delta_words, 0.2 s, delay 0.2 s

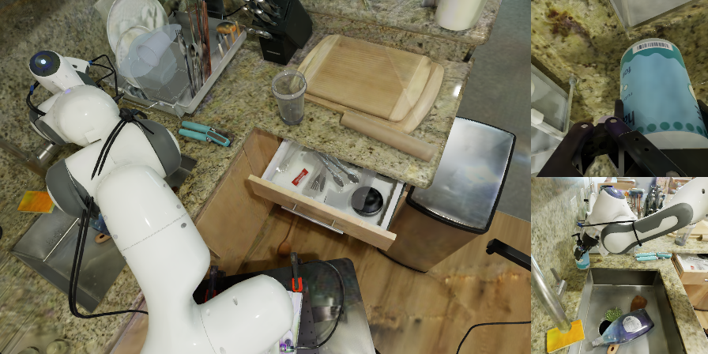R -711 732 713, -35 86 38, -79 -6 -60, 65. Camera 983, -13 87 47, 99 15 0

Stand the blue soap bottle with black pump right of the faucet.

R left 9 down 26 away 15 tipaway 2 ccw 1 tipright 1 close 40
